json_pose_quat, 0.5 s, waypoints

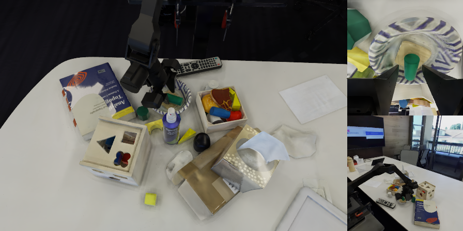R 444 -127 40, 14 36 -92, -94 35 0, 46. Camera 848 -110 693, -45 0 -89, -1 100 0
{"arm": {"position": [0.444, -0.127, 0.040], "rotation": [0.162, -0.561, 0.804, 0.110], "gripper": 0.046}}

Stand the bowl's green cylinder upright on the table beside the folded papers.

{"arm": {"position": [0.445, -0.123, 0.031], "rotation": [0.162, -0.558, 0.806, 0.112], "gripper": 0.044}}
